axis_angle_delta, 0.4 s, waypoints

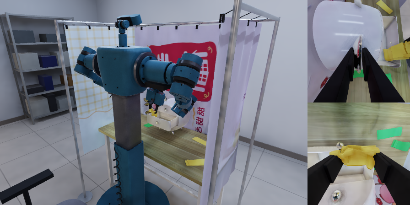R 298 45 215, -7 14 -99, 0 99 14, 49. L 462 73 266, 0 -53 -85, -100 -1 1, 12. Camera -692 -782 750, 72 60 -34, 64 -77 0

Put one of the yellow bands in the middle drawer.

right position: 5.1 0.4 -1.6; rotation: -0.08 -0.99 -0.09 12.2; gripper: 4.3
left position: 0.2 0.3 0.0; rotation: 0.17 0.14 0.98 0.4; gripper: 0.7
